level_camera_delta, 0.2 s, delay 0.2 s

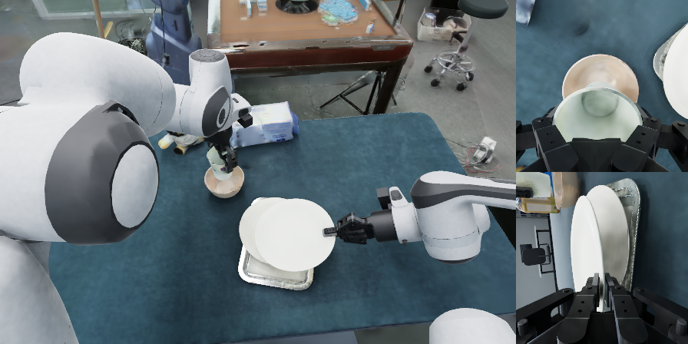R 183 735 378, -88 46 9, 46 89 -4, 6. L -106 680 575, -1 100 0, 60 1 -80, 69. Camera 813, 0 79 62, 100 1 0

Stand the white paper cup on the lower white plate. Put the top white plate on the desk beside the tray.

R500491498499500500494 L501490499500500499499
